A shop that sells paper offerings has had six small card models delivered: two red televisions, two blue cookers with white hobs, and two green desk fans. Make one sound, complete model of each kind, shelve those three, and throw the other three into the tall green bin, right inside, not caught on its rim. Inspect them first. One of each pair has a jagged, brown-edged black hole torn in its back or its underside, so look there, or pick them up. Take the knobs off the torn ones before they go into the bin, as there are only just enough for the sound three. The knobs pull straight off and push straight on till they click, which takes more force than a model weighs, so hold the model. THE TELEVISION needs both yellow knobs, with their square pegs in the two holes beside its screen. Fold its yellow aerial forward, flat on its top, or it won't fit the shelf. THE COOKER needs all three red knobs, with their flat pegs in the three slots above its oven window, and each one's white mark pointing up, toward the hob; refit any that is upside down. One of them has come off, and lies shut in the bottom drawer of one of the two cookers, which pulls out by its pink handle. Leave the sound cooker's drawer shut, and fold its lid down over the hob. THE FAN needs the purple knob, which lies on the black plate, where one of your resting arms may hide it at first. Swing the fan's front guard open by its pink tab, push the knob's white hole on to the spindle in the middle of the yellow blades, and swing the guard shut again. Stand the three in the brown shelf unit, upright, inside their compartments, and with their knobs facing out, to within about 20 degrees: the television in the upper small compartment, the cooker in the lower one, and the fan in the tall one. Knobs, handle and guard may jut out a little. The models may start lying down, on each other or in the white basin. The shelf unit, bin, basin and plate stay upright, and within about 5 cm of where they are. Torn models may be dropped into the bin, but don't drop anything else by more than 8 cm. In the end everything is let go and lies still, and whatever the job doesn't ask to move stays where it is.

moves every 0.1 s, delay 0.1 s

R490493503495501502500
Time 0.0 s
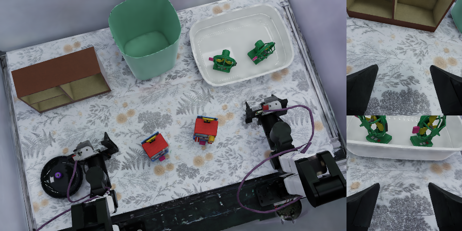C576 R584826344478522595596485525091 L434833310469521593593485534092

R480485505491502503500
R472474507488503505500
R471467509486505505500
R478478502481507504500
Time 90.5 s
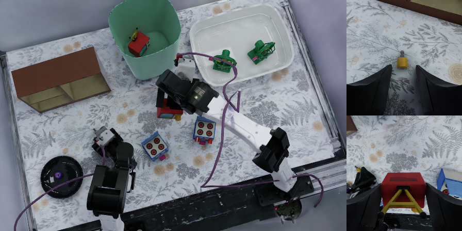C576 R506804338476589539596527499076 L437846315435527571575504567042

L496497502502499500460
L498498502502499500460
L500499501501499500470
L500500500501499500485
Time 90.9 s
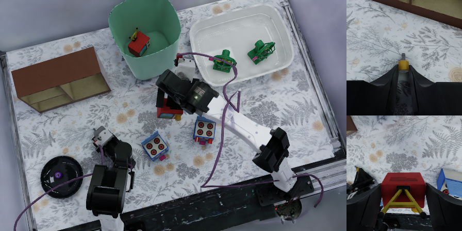C576 R506804338476589539596527499076 L436845316435526571574503567017

L500499500500499500485
L500499499500499500485
L500494499
L500488499
L499472498
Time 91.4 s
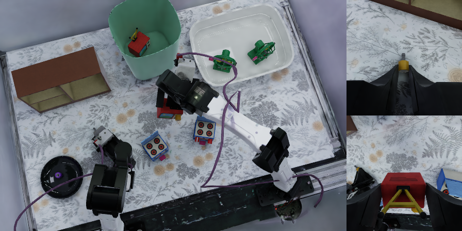C576 R506804338476589539596527499076 L436845316435526571574502567017

L500455498
L499461499
L499478497
L499503493494499501490
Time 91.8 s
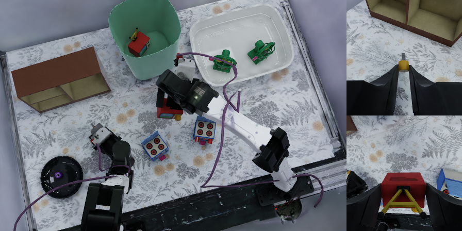C576 R506804338476589539596527499076 L436832318435521573574497567017

L498514490491499501490
L498511492494499501490
L498509493495499501490
L499506494496499500490
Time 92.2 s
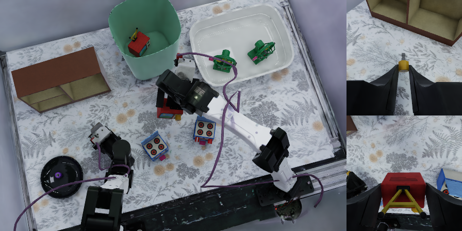C576 R506804338476589539596527499076 L436832317435524572574500567017

L499505495
L499503496
hold
hold
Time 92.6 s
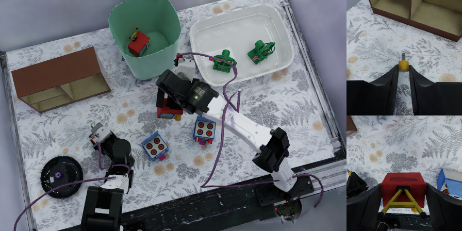C576 R506804338476589539596527499076 L436835316434527570574504567017

L500497500
L500497500
L500497500
L500498500
